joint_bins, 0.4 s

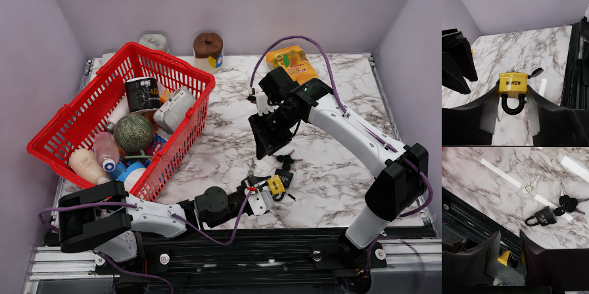R joints 34 96 91 -67 -15 8, 251 -69 173, 8 38 -92, 49 -82 -29, 34. L joints -75 84 25 58 -9 20, 148 -82 162, 40 -91 -2, -87 -38 -33, 44. Camera -162 56 938, 49 -1 -87, -2 -100 0

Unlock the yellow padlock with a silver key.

134 172 148 115 155 208 81 128 127 128 127 128 128 0
